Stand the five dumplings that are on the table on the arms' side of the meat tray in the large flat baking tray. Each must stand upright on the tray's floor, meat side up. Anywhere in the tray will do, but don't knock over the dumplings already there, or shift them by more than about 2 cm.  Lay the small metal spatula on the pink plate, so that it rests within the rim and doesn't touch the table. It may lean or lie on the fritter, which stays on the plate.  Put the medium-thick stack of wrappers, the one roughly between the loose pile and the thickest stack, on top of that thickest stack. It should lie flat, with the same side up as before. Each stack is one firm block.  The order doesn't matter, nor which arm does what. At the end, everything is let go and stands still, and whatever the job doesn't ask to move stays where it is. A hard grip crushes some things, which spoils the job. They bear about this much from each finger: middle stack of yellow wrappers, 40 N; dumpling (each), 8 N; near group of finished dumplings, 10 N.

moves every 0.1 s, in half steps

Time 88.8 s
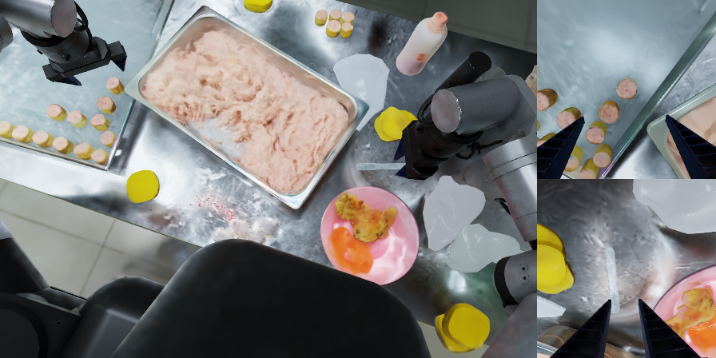C573 R574684311500600500499500400036e587604248 L398674366491597524593500537103e399578293

R495514515
R495516515
R495518513
R497514510
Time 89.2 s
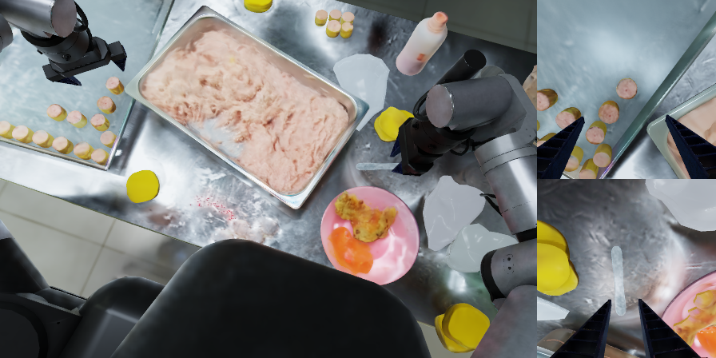C573 R573686314499600500499500400036e584605251 L398674366491597524593500537103e399578293

R497512508
R499510507
R499510507
R499510507
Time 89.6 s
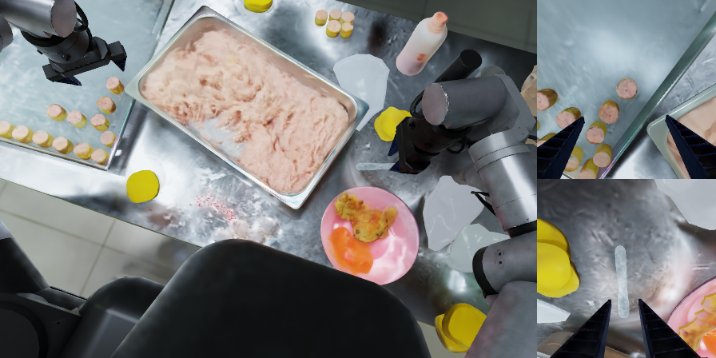C573 R573688315499600500499500400036e582606252 L398674366491597524593500537103e399578293

R497510508
R498506505
hold
hold
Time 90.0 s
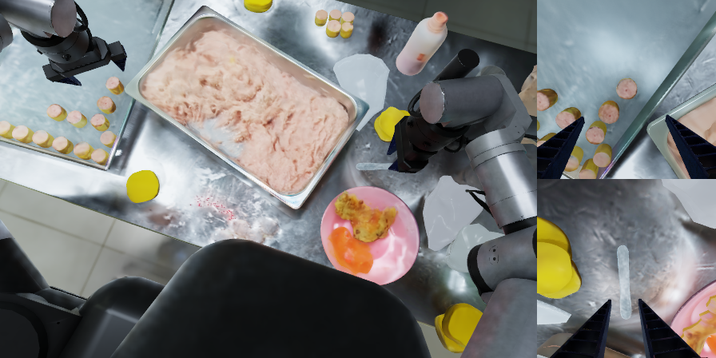C573 R572689316499600500499500400036e581607253 L398674366491597524593500537103e399578293

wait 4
R496522502500498500500
R494542500500496500500
R496542495
R500534496
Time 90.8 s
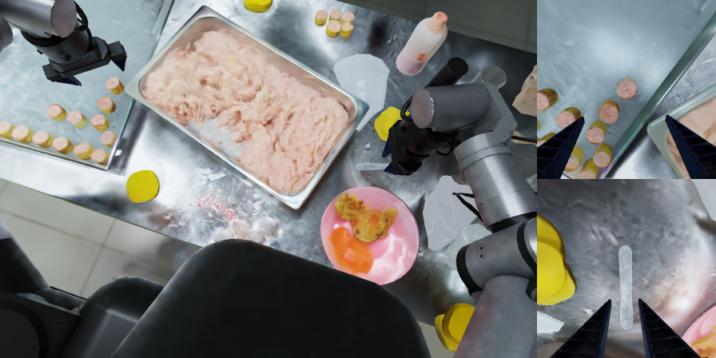C573 R572695317500600500501500400036e578609254 L398674366491597524593500537103e399578293

R501524497
R500518496
R502512495
R500510496
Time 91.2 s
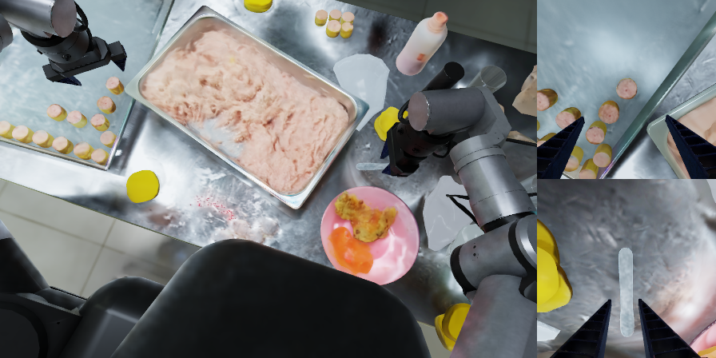C573 R572698316500600500501500400036e577610254 L398674366491597524593500537103e399578293

R500508496500500500494
R501506497500500500494
R500506496500500500488
R500506496498500501488
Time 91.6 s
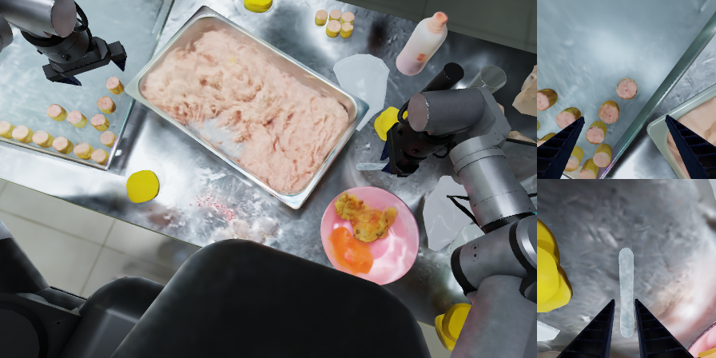C573 R572698317500600500502500400025e577610254 L398674366491597524593500537103e399578293

R500506496498500501488
R501506497500502500488
R500504496500502500490
R502504495497500499492
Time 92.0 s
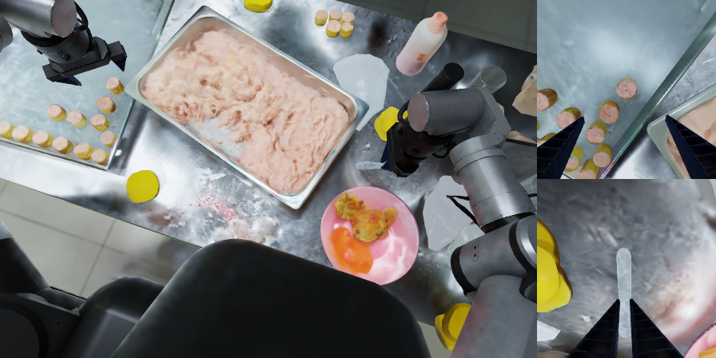C573 R571698317500600501501501400015e578610254 L398674366491597524593500537103e399578293

R502504495497500499495
R502504495500502500495
R502464495500500500504
R502424495
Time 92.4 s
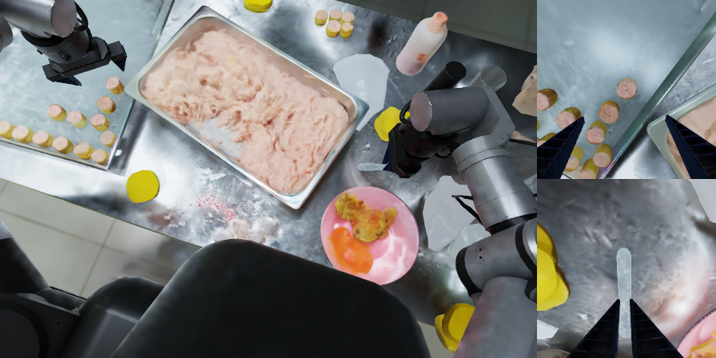C573 R572694315500600499501499400015e580609253 L398674366491597524593500537103e399578293

R485404474
R472408442
R465426415
R462436407e558484435
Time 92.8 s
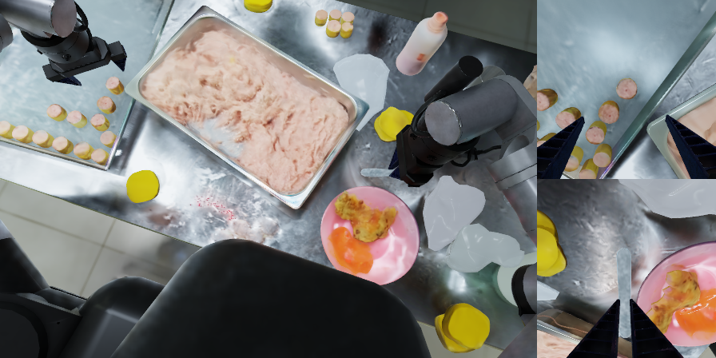C573 R567676303500600500500500400015e592601244 L398674366491597524593500537103e399578293

R476466441e530496462
R490490485
R499500498
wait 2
R493502473
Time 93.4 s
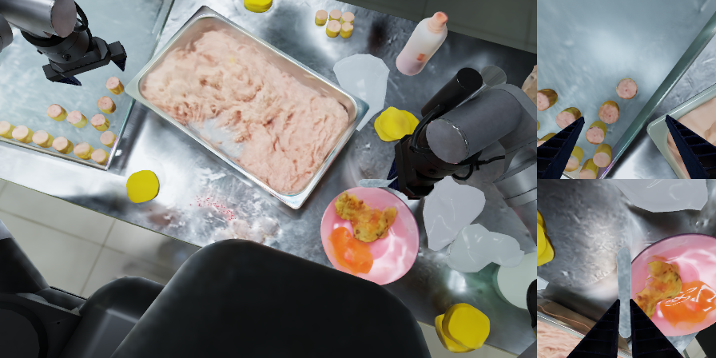C573 R565674297500600500501500400015e596601239 L398674366491597524593500537103e399578293

R487502447
R484504435
R483504436
R483506436
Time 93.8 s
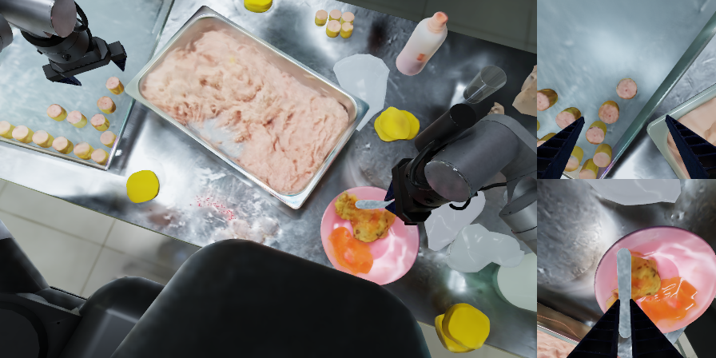C573 R562675285500600500501500400015e601600231 L398674366491597524593500537103e399578293

R483506436
R485508437500496500500
R485512437
R483518438
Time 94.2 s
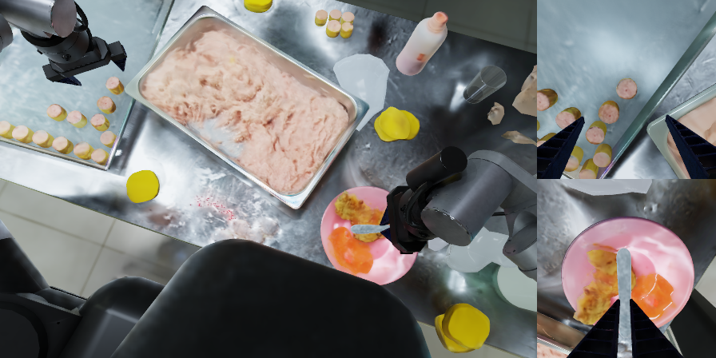C573 R559677272500600500502500400015e604599223 L398674366491597524593500537103e399578293

R484522440
R487536447
R491546456
R493554473
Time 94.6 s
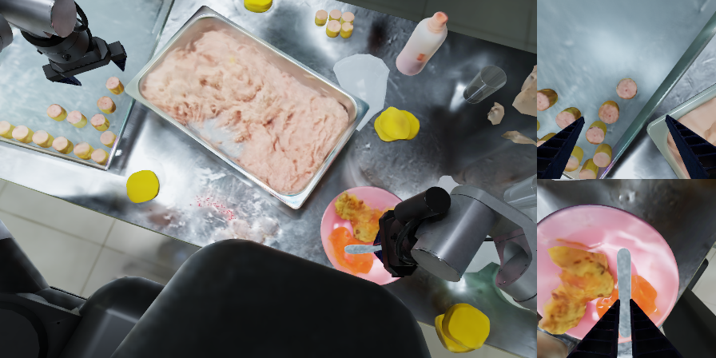C573 R557684263500600501503501400015e605601218 L398674366491597524593500537103e399578293

R497556488
R498542496
R500526496
R500512500500498500514
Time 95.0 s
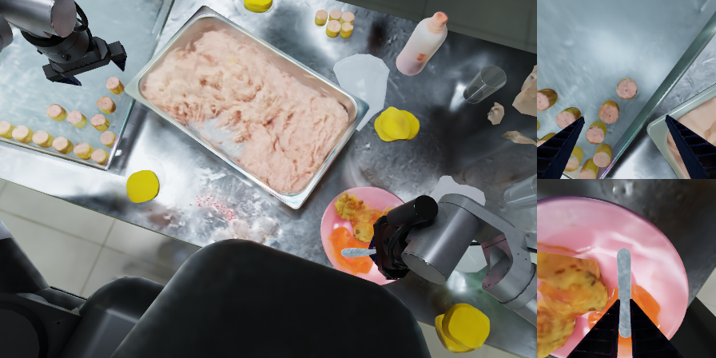C573 R557692262500600500503500400017e605605217 L398674366491597524593500537103e399578293

R499506498498498501513e498512496
R500502500500500500508e498510496
hold
hold
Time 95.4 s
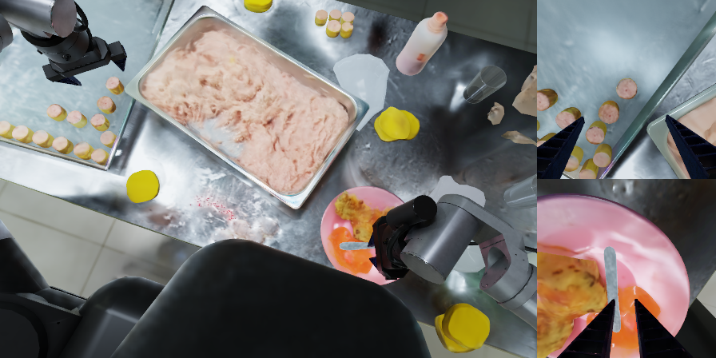C573 R557692262500600500503500400027e605606217 L398674366491597524593500537103e399578293

hold
R500454500
R500408500
R496392491504498498540
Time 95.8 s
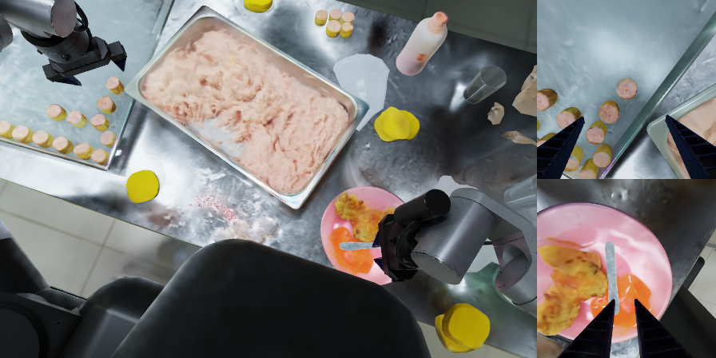C573 R557681261500600499503499400034e606601216 L398674366491597524593500537103e399578293

R491400471502498499540
R494444479502498499540
R500482500504500498540
R500498500500500500530
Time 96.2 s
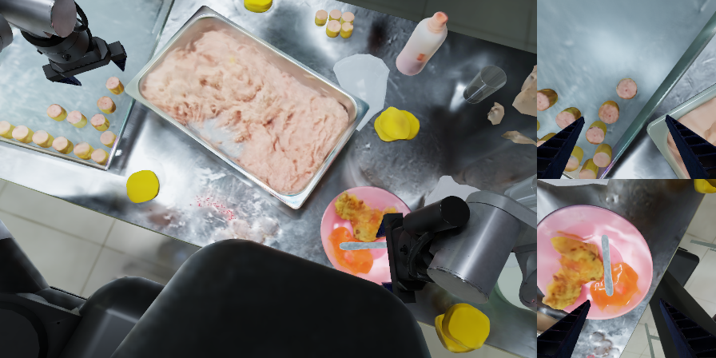C573 R556671257500600500503500400095e607594215 L398674366491597524593500537103e399578293

R501498502500500500514e499510498
hold
hold
hold
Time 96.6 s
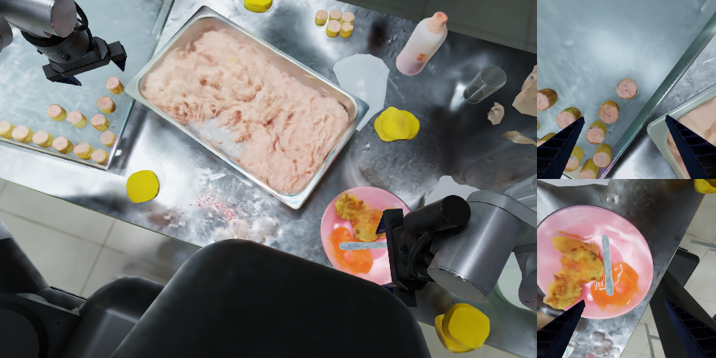C573 R556670258500600500503500400103e607595215 L398674366491597524593500537103e399578293

hold
hold
hold
hold
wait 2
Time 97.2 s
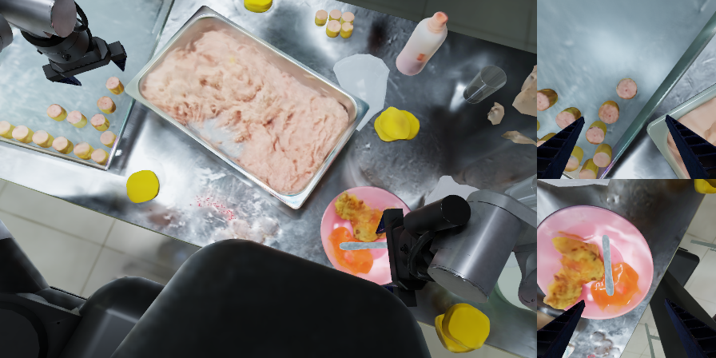C573 R556670258500600500503500400103e607595215 L398674366491597524593500537103e399578293

hold
hold
hold
hold
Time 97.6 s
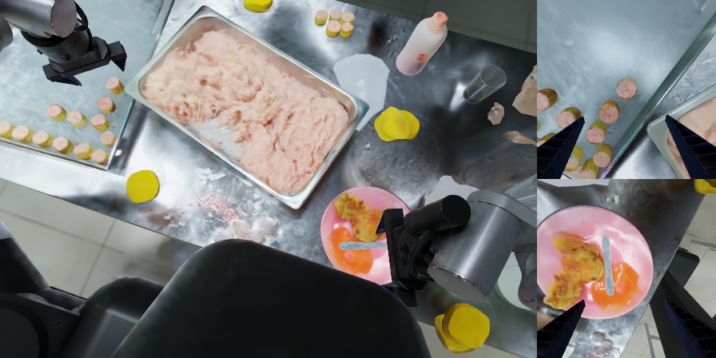C573 R556670258500600500503500400103e607595215 L398674366491597524593500537103e399578293

hold
hold
hold
hold
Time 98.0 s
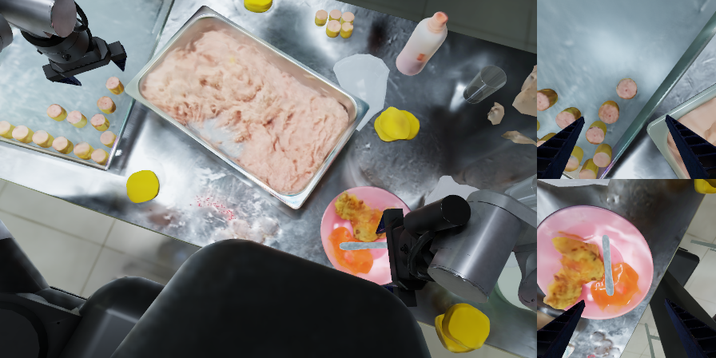C573 R556670258500600500503500400103e607595215 L398674366491597524593500537103e399578293

done
